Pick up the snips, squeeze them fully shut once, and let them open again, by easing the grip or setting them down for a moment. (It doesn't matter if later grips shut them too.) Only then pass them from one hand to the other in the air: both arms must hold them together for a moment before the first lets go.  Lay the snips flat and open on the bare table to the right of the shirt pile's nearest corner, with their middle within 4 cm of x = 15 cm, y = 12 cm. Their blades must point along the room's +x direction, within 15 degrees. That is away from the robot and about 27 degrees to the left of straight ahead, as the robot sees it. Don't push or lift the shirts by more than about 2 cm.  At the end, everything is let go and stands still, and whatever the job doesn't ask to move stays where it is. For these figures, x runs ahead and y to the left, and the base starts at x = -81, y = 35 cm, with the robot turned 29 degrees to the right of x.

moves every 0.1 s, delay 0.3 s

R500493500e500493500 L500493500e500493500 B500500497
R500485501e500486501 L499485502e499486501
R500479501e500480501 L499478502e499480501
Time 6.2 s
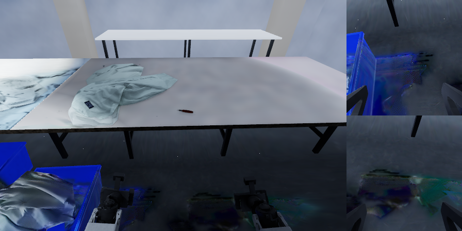C535 R584692359508563577599485502089e576656209 L437689362491563577599514500089e447656211 E500536

R500477501e500478501 L499477501e499478501
R500477500e500477500 L499477501e499477501
R500477500e500477500 L499476501e499477501
R500477500e500477500 L499476501e500477501
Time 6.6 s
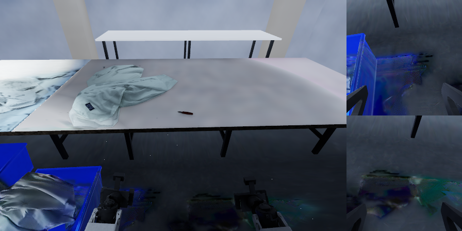C535 R584692359508563577599485502089e576657209 L437689362491563577599514500089e447657211 E500536

R500477500e500477500 L499476501e500477501
R500477500e500477500 L500476502e499477501
R500477500e500477500 L500476502e499477501
R500477500e500478500 L499476501e499477501
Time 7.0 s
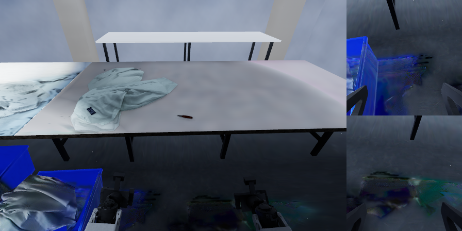C535 R584692359508563577599485502089e576657209 L437689362491563577599514500089e447657211 E500536

R500477501e500478500 L498477501e499478501
R500478500e500478500 L499477501e499478501
R500478500e500477500 L500476501e499477501
R500478500e500477500 L499476501e499477501
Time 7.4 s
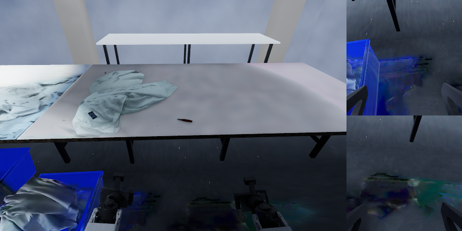C535 R584692359508563577599485502089e576657209 L437689362491563577599514500089e447657211 E500536

R500477500e500477500 L499476502e500477501
R500477500e500477500 L499476502e500477501
R500478500e500477500 L499476501e499477501
R500478500e500478500 L500476501e499477501
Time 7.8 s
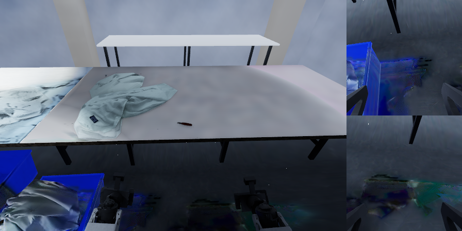C535 R584692359508563577599485502089e576657209 L437689362491563577599514500089e447657211 E500536

R500478500e500478500 L500477501e499478501
R500478500e500478500 L499477501e499477501
R500478500e500477500 L499476501e500477501
R500477500e500477500 L499476501e500477501
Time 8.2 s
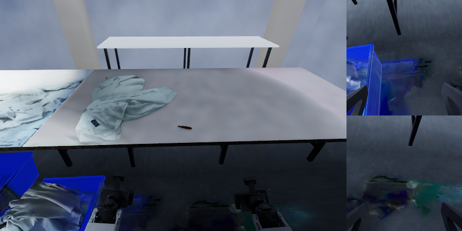C535 R584692359508563577599485502089e576657209 L437689362491563577599514500089e447657211 E500536

R500477500e500477500 L500476502e499477501
R500477500e500477500 L500476502e499477501
R500478500e500478500 L499476502e499477501
R500478500e500478500 L499477501e499478501
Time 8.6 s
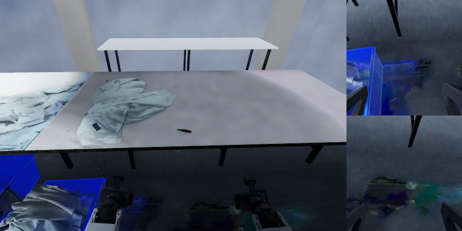C535 R584692359508563577599485502089e576657209 L437689362491563577599514500089e447657211 E500536

R500477500e500478500 L499477501e499478500
R500477500e500477500 L500477501e500477500
R500477500e500477500 L500477501e500477501
R500477500e500477500 L500477500e500477500
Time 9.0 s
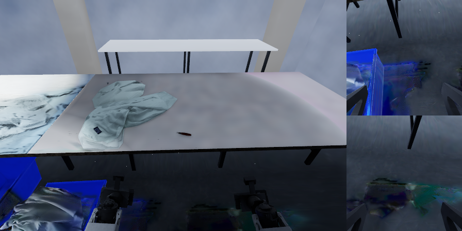C535 R584692359508563577599485502089e576657209 L437689362491563577599514500089e447657211 E500536

R500478500e500477500 L499477500e499477500
R500478500e500477500 L499477501e499477501
R500477500e500477500 L500477501e500477501
R500478500e500478500 L500476501e500478501
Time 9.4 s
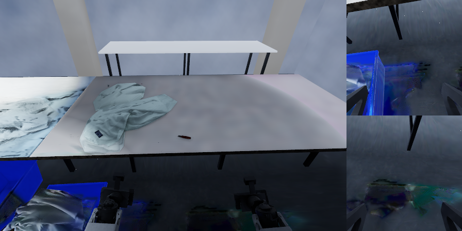C535 R584692359508563577599485502089e576657209 L437689362491563577599514500089e447657211 E500536

R500478500e500478500 L500477501e500478501
R500483500e500483500 L499482501e499483501
R500490500e500490500 L499489501e499489500
R501496500e500495500 L500495501e499495500
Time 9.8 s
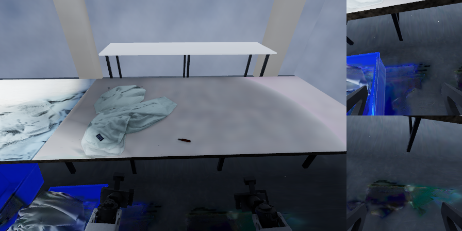C535 R584692359508563577599485502089e576658209 L437689362491563577599514500089e447657211 E500536

Re500496500 Le500496500
Re500497500 Le500497500
Re500497500 Le500497500
hold
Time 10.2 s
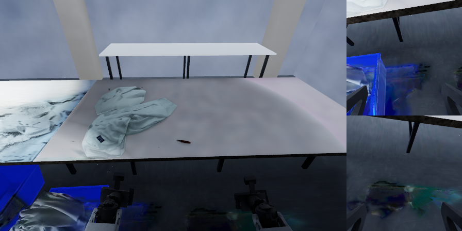C535 R584692359508563577599485502089e576657209 L437688362491563577599514500089e447657212 E500536

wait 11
B505500499
B510500499
B515500500
B518500500
B519500500
B519500500
B520500500
B520500500
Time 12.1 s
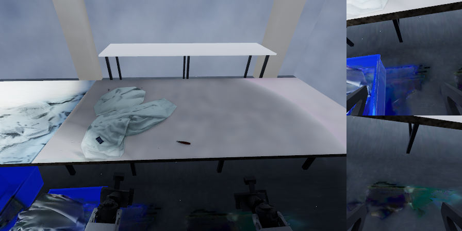C535 R584692359508563577599485502089e576657209 L437688362491563577599514500089e447657211 E500536

B520500500
B520500500
B519500500
B519500500
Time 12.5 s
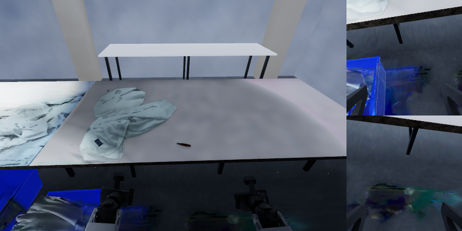C535 R584692359508563577599485502089e576657209 L437688362491563577599514500089e447657211 E500536

B519500500
B519500500
B520500500
B520500500
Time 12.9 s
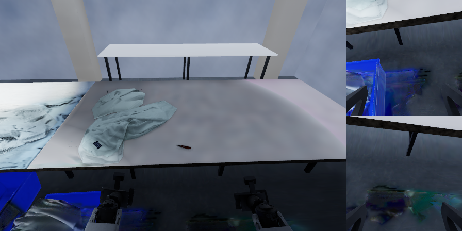C535 R584692359508563577599485502089e576657209 L437688362491563577599514500089e447657211 E500536

B520500500
B519500500
B519500500
B519500500
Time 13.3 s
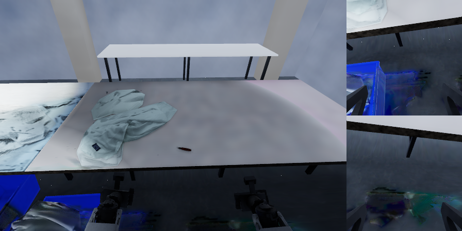C535 R584692359508563577599485502089e576657209 L437688362491563577599514500089e447657211 E500536

B519500500
B520500500
B520500500
B520500500
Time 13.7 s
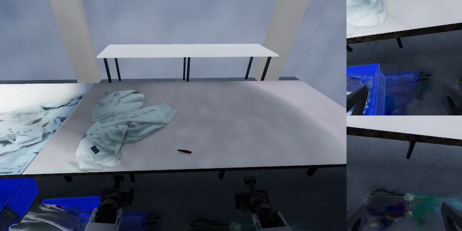C535 R584692359508563577599485502089e576657209 L437688362491563577599514500089e447657211 E500536

B520500500
B519500500
B519500500
B519500500
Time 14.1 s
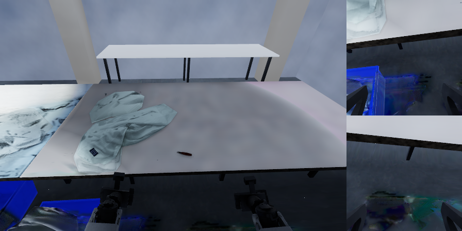C535 R584692359508563577599485502089e576657209 L437688362491563577599514500089e447657211 E500536

B519500500
B520500500
B520500500
B520500500
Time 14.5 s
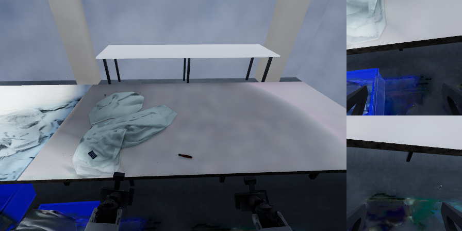C535 R584692359508563577599485502089e576657209 L437688362491563577599514500089e447657211 E500536

B519500500
B519500500
B519500500
B519500500
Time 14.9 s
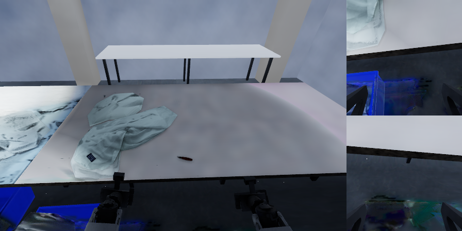C535 R584692359508563577599485502089e576657209 L437688362491563577599514500089e447657211 E500536

B520500500
B520500500
B520500500
B520500500
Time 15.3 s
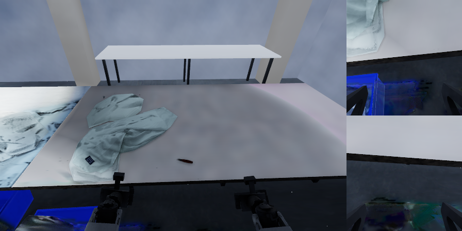C535 R584692359508563577599485502089e576657209 L437688362491563577599514500089e447657211 E500536

B519500500
B519500500
B519500500
B519500500
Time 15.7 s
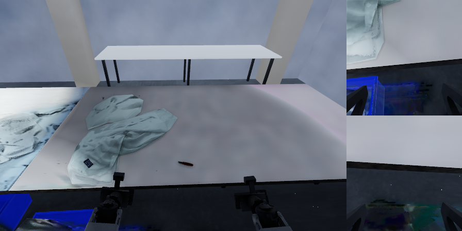C535 R584692359508563577599485502089e576657209 L437688362491563577599514500089e447657211 E500536

B520500500
B520500500
B520500500
B520500500
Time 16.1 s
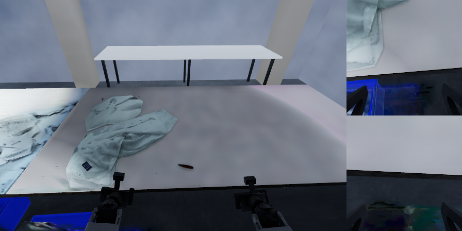C535 R584692359508563577599485502089e576657209 L437688362491563577599514500089e447657211 E500536

B519500500
B519500500
B519500500
B519500500
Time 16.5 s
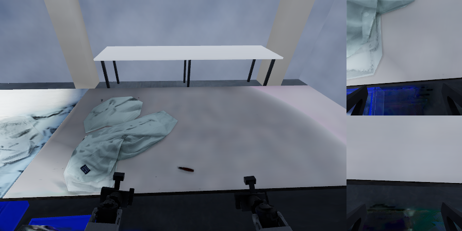C535 R584692359508563577599485502089e576657209 L437688362491563577599514500089e447657211 E500536

B520500500
B520500500
B520500500
B519500500
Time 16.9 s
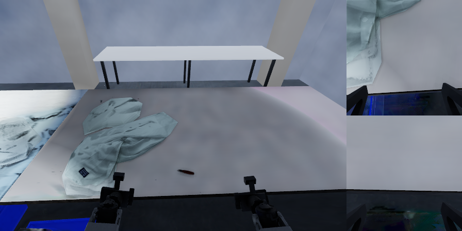C535 R584692359508563577599485502089e576657209 L437688362491563577599514500089e447657211 E500536

B519500500
B519500500
B519500500
B520500500
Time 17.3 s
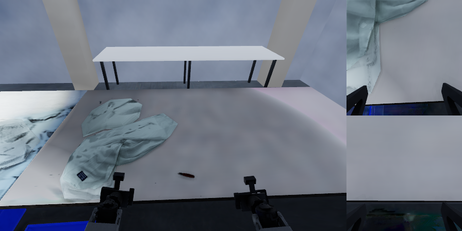C535 R584692359508563577599485502089e576657209 L437688362491563577599514500089e447657211 E500536

B520500500
B520500500
B520500500
B519500500
